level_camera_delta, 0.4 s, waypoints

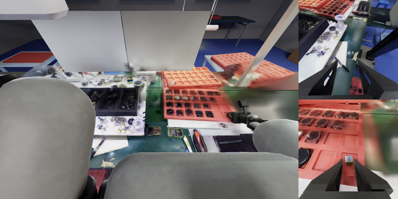R 554 591 425, -4 66 75, 100 0 6, 31. L -303 464 165, 74 61 27, 35 -1 -94, 55. Base. Camera 635, 0 72 69, 100 0 0

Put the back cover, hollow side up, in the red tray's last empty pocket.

R495472500495493499499 L500500500500500500501 B500500500
